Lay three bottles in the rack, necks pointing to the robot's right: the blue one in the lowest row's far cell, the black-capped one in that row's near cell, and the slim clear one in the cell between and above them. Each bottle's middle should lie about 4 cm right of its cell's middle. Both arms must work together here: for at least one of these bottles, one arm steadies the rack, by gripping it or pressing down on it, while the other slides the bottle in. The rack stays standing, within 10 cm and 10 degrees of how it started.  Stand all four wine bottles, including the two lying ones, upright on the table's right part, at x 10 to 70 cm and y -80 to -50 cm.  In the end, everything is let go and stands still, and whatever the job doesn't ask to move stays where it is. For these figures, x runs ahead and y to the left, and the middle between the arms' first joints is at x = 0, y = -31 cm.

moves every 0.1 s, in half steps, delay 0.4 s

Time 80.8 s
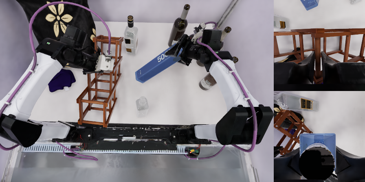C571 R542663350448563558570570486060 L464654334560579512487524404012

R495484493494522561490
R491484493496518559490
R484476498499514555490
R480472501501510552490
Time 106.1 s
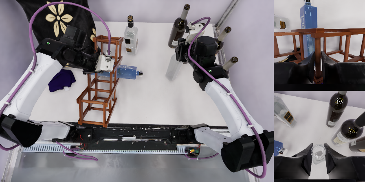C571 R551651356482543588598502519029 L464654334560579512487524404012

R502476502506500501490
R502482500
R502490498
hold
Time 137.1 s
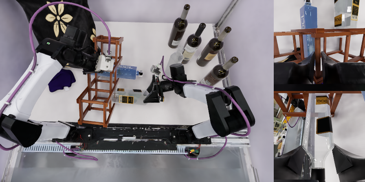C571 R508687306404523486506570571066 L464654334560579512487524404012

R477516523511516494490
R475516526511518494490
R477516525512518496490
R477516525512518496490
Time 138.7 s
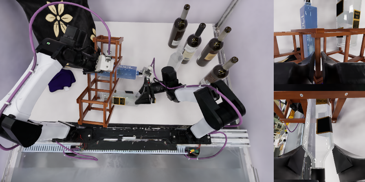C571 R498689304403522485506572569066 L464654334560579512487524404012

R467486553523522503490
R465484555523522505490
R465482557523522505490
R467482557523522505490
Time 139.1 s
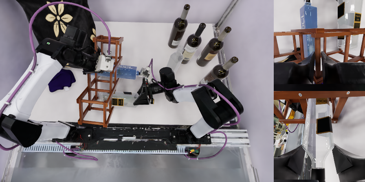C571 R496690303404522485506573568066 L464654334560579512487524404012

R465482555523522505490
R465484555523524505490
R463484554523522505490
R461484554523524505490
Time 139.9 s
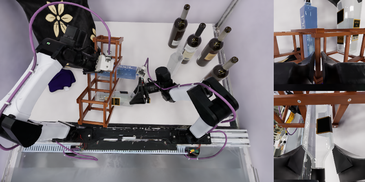C571 R491690304404522484505573569066 L464654334560579512487524404012

R465478555523526507490
R465478555523526507490
R461478556523526509490
R459476558523524509490
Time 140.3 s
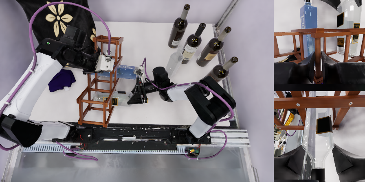C571 R489690304404522484505573568066 L464654334560579512487524404012

R459474558523524509490
R457472556523524509490
R459472554523524509490
R463474554523524509490
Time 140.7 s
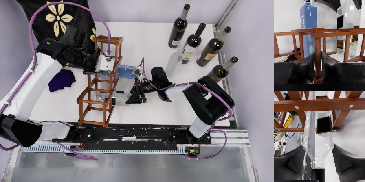C571 R487690305404523484506573568066 L464654334560579512487524404012

R465478551521522509490
R464480549519522509490
R462482546519522509490
R460484544519520509490
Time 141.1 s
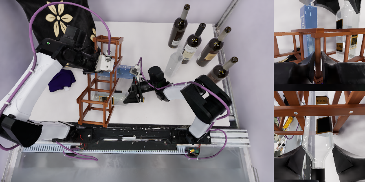C571 R484690306404523485506572569066 L464654334560579512487524404012

R459486542519520509490
R459488540517520508490
R465488539515520508490
R470492534513520506490
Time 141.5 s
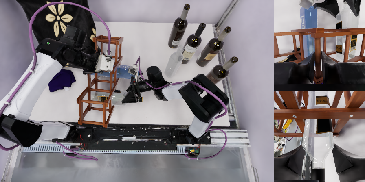C571 R482690306404523484506572569066 L464654334560579512487524404012

R476496530511518505490
R479502527511516505490
R481506523508516503490
R482510519506514501490
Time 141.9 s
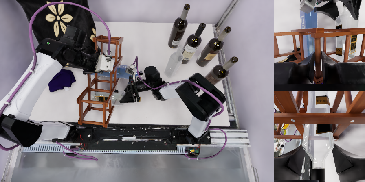C571 R479690306404522484505572569066 L464654334560579512487524404012

R484512514504514499490
R484510514504512499490
R486510514504512499490
R486510514504512499490
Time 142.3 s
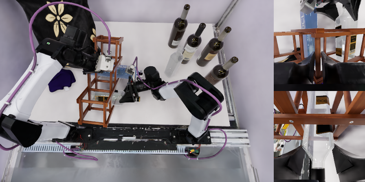C571 R479691307404522484504572570066 L464654334560579512487524404012

R485508512504512499490
R485508512504512499490
R485508512504512499490
R487508512504512499490
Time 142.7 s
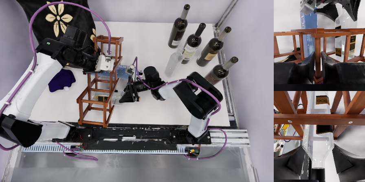C571 R478691307404521484504572570066 L464654334560579512487524404012

R489506512504512499490
R494504513504512497490
R498504512502510498490
R501504510502508498490
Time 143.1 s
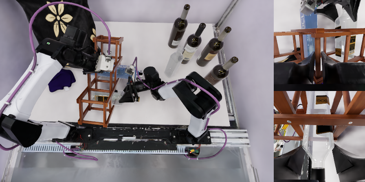C571 R478692307404521484504571570066 L464654334560579512487524404012

R503502508502506500490
R503502508
R505500505
R505498503
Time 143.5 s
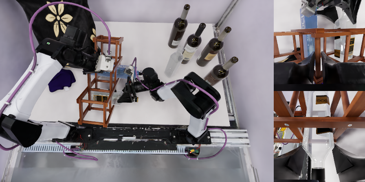C571 R476692307403522487507571570066 L464654334560579512487524404012

R503498504
R502498502
R502498502
R502498502
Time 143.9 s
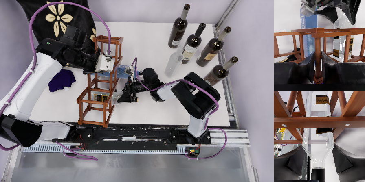C571 R476693308403523489509571570066 L464654334560579512487524404012

R502498502
hold
hold
R500498502500500500519
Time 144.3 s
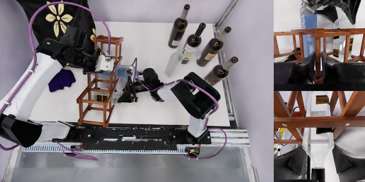C571 R476693308403522489509570570066 L464654334560579512487524404012

R500498500500500500519
R500498500500498500519
R502504502
R503508504497502494500
R500508502497504494500
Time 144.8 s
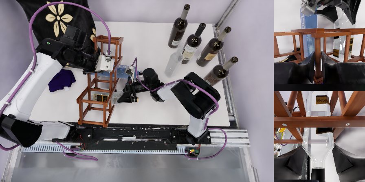C571 R476692308403522489508570571074 L464654334560579512487524404012

R501508504497504494500
R534512499495500493500
R566514497495498491500
R592512494493498491500
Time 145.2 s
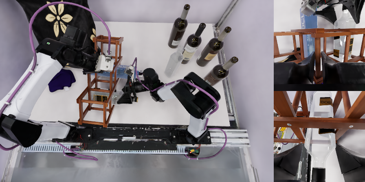C571 R476692307403520487505570571084 L464654334560579512487524404012

R604506490493496491500
R596488493495498491500
R588476496496498488500
R594466497500506482483
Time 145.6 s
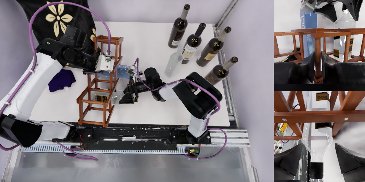C571 R481693308404524488509572569084 L464654334560579512487524404012

R600464496501512476483
R601456498502514471487
R597452501504516469500
R597448503505516465500
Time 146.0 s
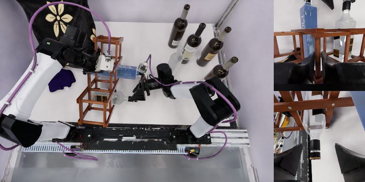C571 R495690311404527492515571568082 L464654334560579512487524404012

R601450498505516461500
R609444497506516455500
R615438496507516451500
R623432501509514444500
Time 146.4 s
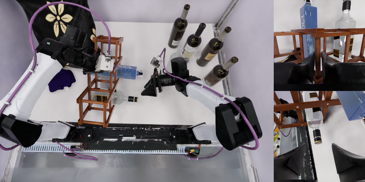C571 R510679314407536504528564571067 L464654334560579512487524404012

R630428506508512440500
R630426519508510440500
R629428527508508440500
R619442546506504443500
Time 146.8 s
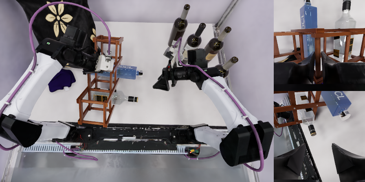C571 R525665319416551519547550573067 L464654334560579512487524404012

R613454561507500445500
R588472581509496450500
R565488594512494456500
R535514578504496471500
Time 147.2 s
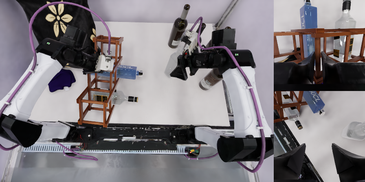C571 R544646327434566535563524574067 L464654334560579512487524404012

R517528562498498484500
R505530534495498493500
R499520522
R496510517
